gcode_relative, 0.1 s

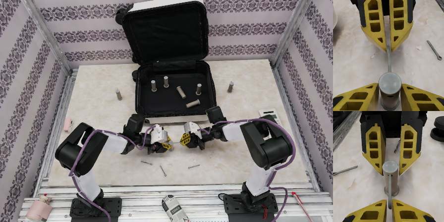R 247 -54 62, -8 91 -41, 100 7 -5, 3. L 244 7 53, 1 -90 -44, -100 -1 -1, 20. Camera -174 -15 977, 54 3 -84, -2 -100 -4

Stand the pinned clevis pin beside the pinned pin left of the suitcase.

T1 G91 G1 X0.3 Y3.7 Z0.2 A-0.1 B-0.1 C-0.1 S0.0
T2 G91 G1 X0.0 Y0.0 Z0.0 A0.0 B0.0 C0.0 S0.0
